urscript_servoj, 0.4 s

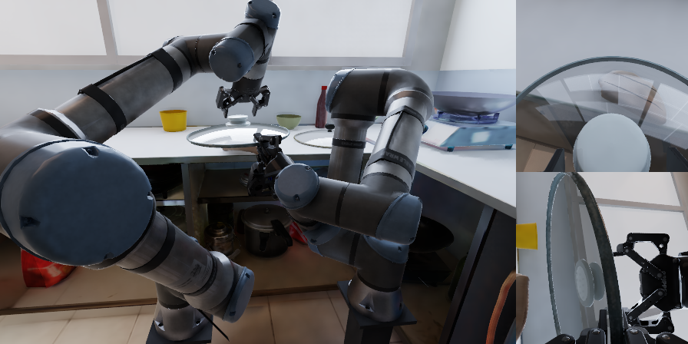R joints 52 -80 -124 -199 38 126, 138 55 773, 84 34 42, -39 -15 91, 12. L joints -124 -54 -102 -85 119 -41, 254 101 820, 62 16 -77, 25 -97 0, 88. Camera -554 122 935, 93 -9 -35, -10 -100 0
servoj([0.9087, -1.3927, -2.1644, -3.4717, 0.6675, 2.1907]) # right
rq_move(220) # right
servoj([-2.1595, -0.9384, -1.7848, -1.4830, 2.0750, -0.7185]) # left
rq_move(0) # left

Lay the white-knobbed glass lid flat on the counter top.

rq_move(255) # right
servoj([-2.1350, -0.9332, -1.8092, -1.4513, 2.0631, -0.6940]) # left
